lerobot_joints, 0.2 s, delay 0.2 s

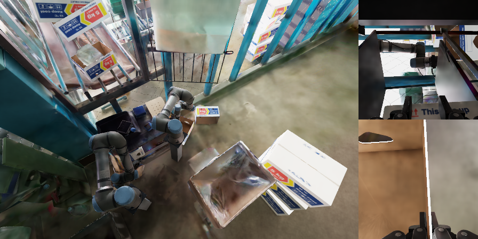R joints 14 12 60 37 90 9, 220 -616 114, -7 33 -94, 100 9 -4, 7. L joints 47 -8 133 -119 139 -86, 212 9 414, -7 -99 -8, 0 8 -100, 36. Camera -371 214 2070, 27 -41 -87, -84 -54 0
{"right_j1.pos": 14.4, "right_j2.pos": 11.5, "right_j3.pos": 60.1, "right_j4.pos": 36.6, "right_j5.pos": 90.0, "right_j6.pos": 9.5, "right_grip.pos": 7, "left_j1.pos": 46.7, "left_j2.pos": -8.3, "left_j3.pos": 133.3, "left_j4.pos": -119.0, "left_j5.pos": 138.9, "left_j6.pos": -85.5, "left_grip.pos": 41}

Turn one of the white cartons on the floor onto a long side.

{"right_j1.pos": 4.3, "right_j2.pos": 7.0, "right_j3.pos": 70.2, "right_j4.pos": 31.4, "right_j5.pos": 80.6, "right_j6.pos": -3.4, "right_grip.pos": 7, "left_j1.pos": 46.7, "left_j2.pos": -8.3, "left_j3.pos": 133.3, "left_j4.pos": -119.0, "left_j5.pos": 138.9, "left_j6.pos": -85.5, "left_grip.pos": 41}
